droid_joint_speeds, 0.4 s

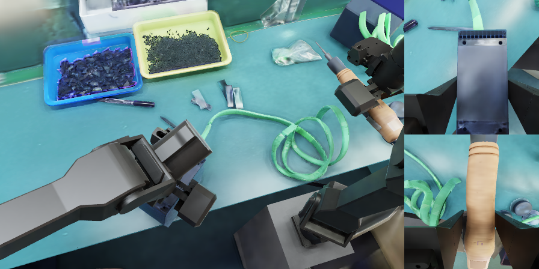R joints -40 91 71 -72 0 -52, 200 -482 113, -3 3 -100, 20 -98 -3, 39. L joints -70 104 80 -50 -7 -19, 153 -56 103, 21 -22 -95, -76 -64 -2, 58. Camera -3 -66 683, 37 -11 -92, -28 -96 1

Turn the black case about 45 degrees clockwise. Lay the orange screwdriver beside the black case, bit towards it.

[0.10, -0.06, 0.11, -0.17, 0.00, -0.20, 1.00, 0.05, -0.03, -0.03, 0.03, 0.12, 0.35, 0.79]
